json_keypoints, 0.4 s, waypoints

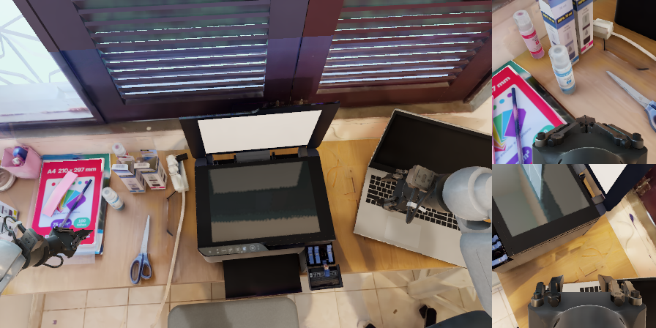R 449 -417 296, 36 18 -91, 86 -43 25, 55. L 451 382 98, 45 -39 -80, -72 -69 -7, 0. Camera 136 -53 1203, 41 -3 -91, -7 -100 0
{"right": {"points": [405.6, -439.0, 405.7, 416.4, -400.6, 286.4, 481.6, -433.2, 305.6]}, "left": {"points": [396.2, 429.5, 194.2, 443.5, 375.3, 97.6, 457.9, 389.1, 99.0]}}

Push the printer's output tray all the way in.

{"right": {"points": [405.7, -439.0, 405.6, 416.1, -400.5, 286.3, 481.7, -433.3, 305.5]}, "left": {"points": [298.4, 334.2, 196.8, 336.2, 259.0, 110.7, 354.3, 266.9, 114.1]}}
